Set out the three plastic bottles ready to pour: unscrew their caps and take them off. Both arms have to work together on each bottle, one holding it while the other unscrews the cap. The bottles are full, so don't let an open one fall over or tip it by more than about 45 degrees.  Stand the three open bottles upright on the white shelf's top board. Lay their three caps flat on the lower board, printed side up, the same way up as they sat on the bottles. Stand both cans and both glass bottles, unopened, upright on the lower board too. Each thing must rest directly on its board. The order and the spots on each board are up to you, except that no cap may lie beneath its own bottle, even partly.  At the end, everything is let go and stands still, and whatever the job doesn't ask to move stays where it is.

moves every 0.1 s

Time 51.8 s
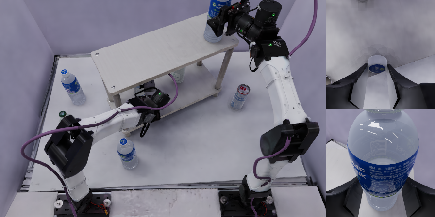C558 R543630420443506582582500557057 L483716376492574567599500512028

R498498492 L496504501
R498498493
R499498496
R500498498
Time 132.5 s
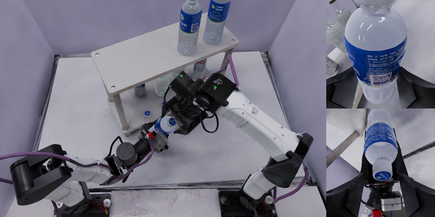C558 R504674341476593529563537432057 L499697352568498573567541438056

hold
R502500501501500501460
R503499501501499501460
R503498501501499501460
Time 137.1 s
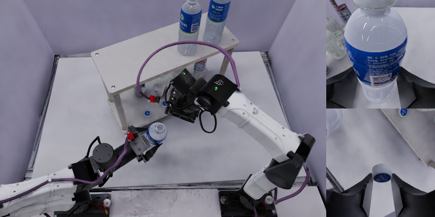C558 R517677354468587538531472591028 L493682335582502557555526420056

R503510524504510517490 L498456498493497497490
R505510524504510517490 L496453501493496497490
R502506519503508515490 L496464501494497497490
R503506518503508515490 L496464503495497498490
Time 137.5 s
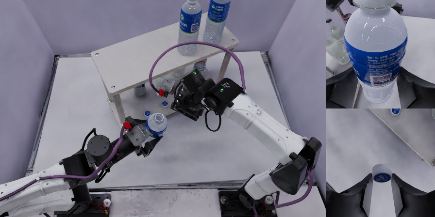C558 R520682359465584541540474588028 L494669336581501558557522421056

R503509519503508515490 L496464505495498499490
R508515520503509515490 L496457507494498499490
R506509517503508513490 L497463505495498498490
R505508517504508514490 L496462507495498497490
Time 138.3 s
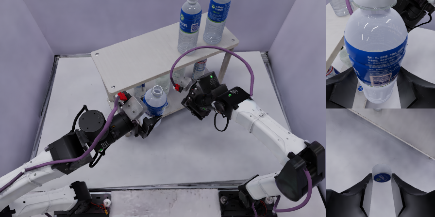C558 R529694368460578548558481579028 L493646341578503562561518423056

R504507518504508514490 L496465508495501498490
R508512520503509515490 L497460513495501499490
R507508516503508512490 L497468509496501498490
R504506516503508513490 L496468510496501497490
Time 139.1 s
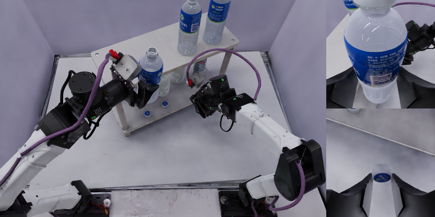C558 R535703375457572554571490569028 L490628354576504565564514425056

R501509520502508511490 L495475519496502495490
R503517522501509512490 L494474526495502495490
R504517517500508510490 L494477523496501495490
R500514518500507509490 L494481523496501495490
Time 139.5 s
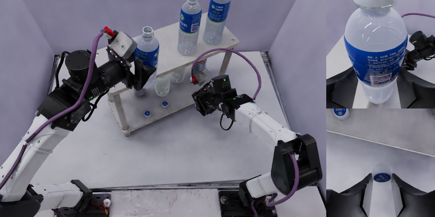C558 R536707380457569558577495564028 L488622365574504567567511426056

R495509521501506508490 L494484522496502494490
R493510524501505508490 L493483527496501494490
R490509527500505507490 L491484534497499494490
R486502531502504506490 L491484536497499494490
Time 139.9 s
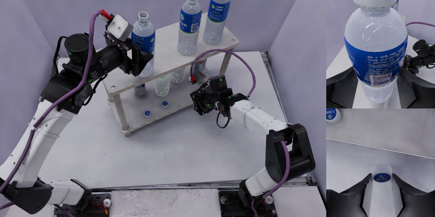C558 R535713384458571556579499561028 L486620376573505569568506427056

R485493530504503506490 L494485526498500494490
R484490531505502505490 L496484527498500494490
R483491529505502505490 L497483529499500493490
R484492525505502504490 L499480524500500493490
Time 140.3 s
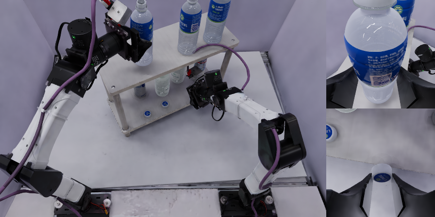C558 R531714392457570557580500560028 L485620388571506570570503429056

R484495523504502504490 L504486523501500494490
R486495522504502503490 L510490519501500495490
R487493522504502504490 L512488514502501495490
R490496519504502503490 L510489509503501495490
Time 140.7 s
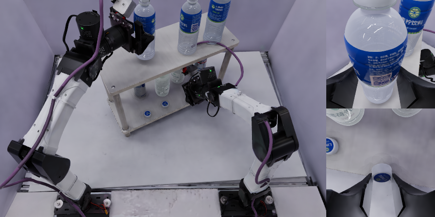C558 R527715396456570556579501561028 L487624397570508571571501429056

R493498515504502503490 L506491503503500495490
R494499513504502503490 L505490498504500494490
R494498512505502503490 L505492497504500494490
R495495512505502503490 L503495496502500495490
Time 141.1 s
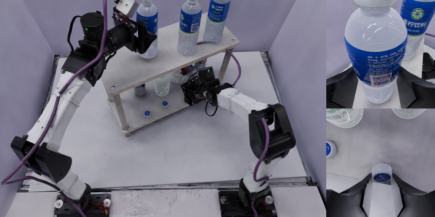C558 R526717397456570556579501561028 L488625399571506570570501429056

R496495511505502503490 L501496494501500496490
R497496510504503503490 L499492493502500496490
R497498509504503503490 L499493493502499496490
R498500508504503503490 L498496492502499496490
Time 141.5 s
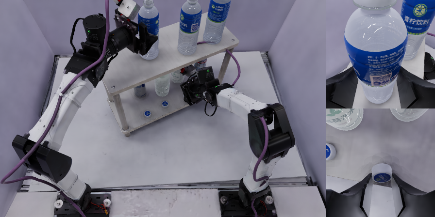C558 R526717398456570557579501561028 L489627399571505570570501429056

R498500507504502503490 L498497491501500496490
R498501506503502503490 L497497489500500497490
R499502504502502502490 L498496490
R500503503501502502490 L497496490498500498490
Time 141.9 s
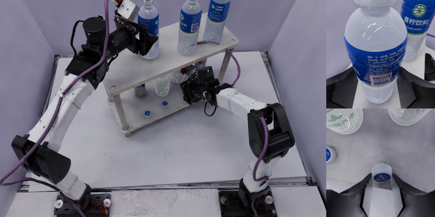C558 R526716399455568558579500561028 L489627399571502570570502429056

R500502503501502502490 L497497490498500498490
R500502503501502502490 L497497490498500498490
R500502502 L497497491498500498490
R501503501 L498497492
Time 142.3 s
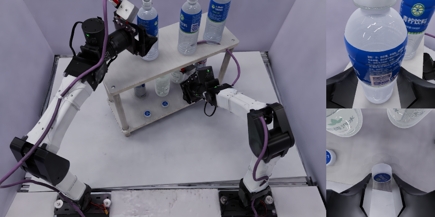C558 R525716400455567559580501560028 L489627398571502570570501429056

R501503500 L499497495
R501502500 L500497497
L500497498
L500497499
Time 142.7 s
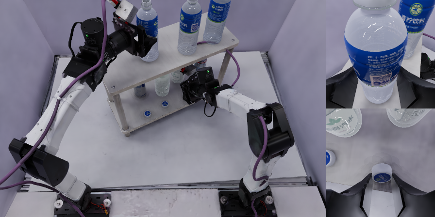C558 R525717400455567559580501559028 L488627397571503570570499429056

L500497500
L500497500
L500497500
L500497500
L500497500
L500497500
L500497500
L500497500
L500497500
R501501499500500500517 L500497500501500500529
R501501500500500500517 L500497500501500500529
R501501500500500500516 L500497500501500500527
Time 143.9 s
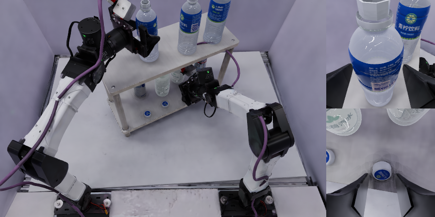C558 R525717399455567559580501559043 L488620396571495570570502429083

R500498501 L501512502496500502500
R499498501 L504535509489500505500
R499498501 L506547514486500506500
R499498501 L506546513486500506500
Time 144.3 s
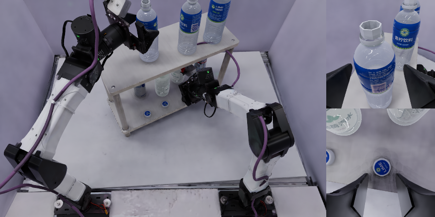C558 R525717399455567559580501559044 L488616395571491570570504429084

R500498501 L504541510487500506500
R499498501 L502532505490500504500
L500519501494500503500
R499498501 L499508499
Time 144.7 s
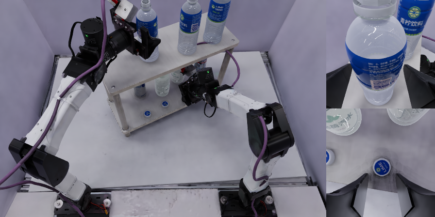C558 R525717399455567559580501559044 L489626397571502570570500429084

L499499499
L499495499
L499495499
L499495499
L499495499
L499495499
L499495499
L499495499
L499495499
L499495499
R504495495 L494495493
R508490489 L489494487
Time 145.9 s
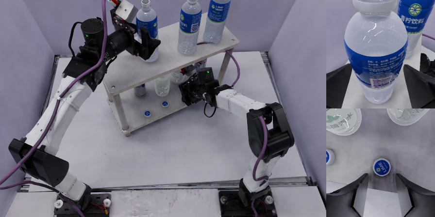C558 R525717399455567559580501559044 L488627397571503570570499429084

R514487481 L482494480
R518483473 L478493474
R523483467 L474494473
R523488467 L474498476
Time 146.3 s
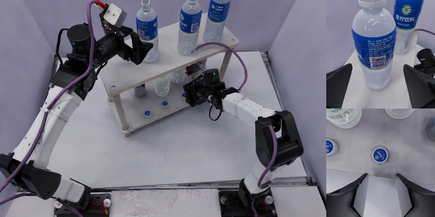C558 R530712395456565562582500558044 L482622389570499571571501430084

R521495467497498499500 L479503479498502501500
R514501473496497499500 L487509487496502502500
R511503475496497499500 L491513490495502502500
R509503476496497499500 L492514492495502502500
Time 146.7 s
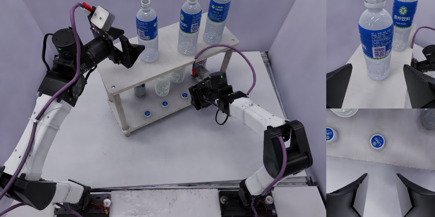C558 R534710390457565562582500557044 L477620384571498571571501429084

R509502476497497499500 L491514492495501502500
R509500479497497499500 L490510492496501502500
R508501480497497500500 L492508492497501501500
R508502481497497500500 L492509493497501501500
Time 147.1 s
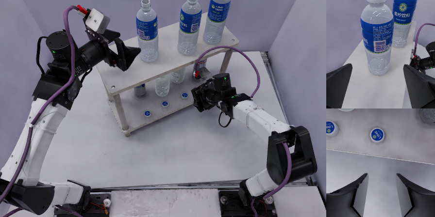C558 R537709387457565563582499557044 L474620381570498571571501430084

R508504480496497500500 L493511494496501502500
R506504480496497500500 L494510494496501502500
R504504482497497500500 L496510496496502502500
R502505484497497500500 L497510498497502502500
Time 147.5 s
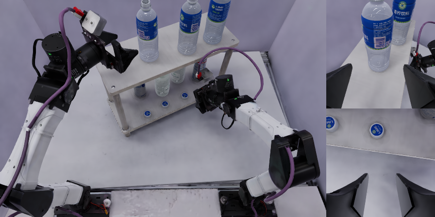C558 R538708385457565563582499557044 L472620380570498571571501430084

R502505486497498499500 L498511499497501501500
R501505488497498500500 L499511500497501501500
R501505488497498500500 L500510500497501501500
R501505488497498500500 L500507501
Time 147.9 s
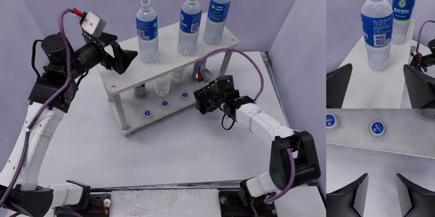C558 R538709384457565562582500558044 L472621380571499571571500429084

R501504489497498500500 L500507501
R500502493 L500507501
R500502496 L500506501
R500502498 L500505501
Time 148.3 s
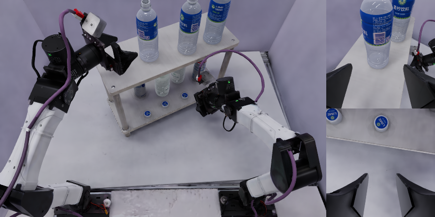C558 R538709382455566560581501559044 L472622379571500570570500429084

L500502501
hold
hold
hold
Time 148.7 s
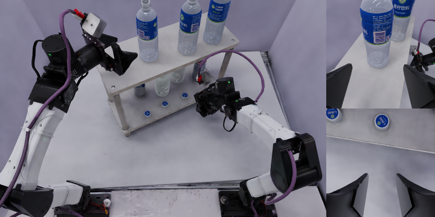C558 R539709381455567560581501559044 L472623379571501570570499429084

hold
hold
hold
hold
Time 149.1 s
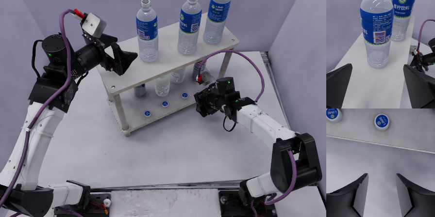C558 R539709381455567560581501559044 L472623379571501570570499429084

hold
hold
hold
hold
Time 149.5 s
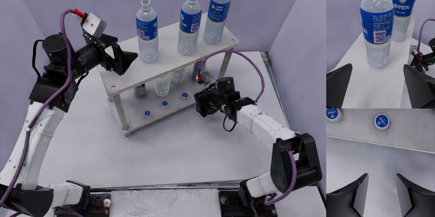C558 R539709381455567560581501559044 L472623380571501570570499429084

hold
hold
hold
hold
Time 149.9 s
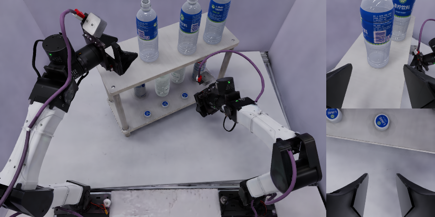C558 R539709381455567560581501559044 L472623380571501570570499429084

done
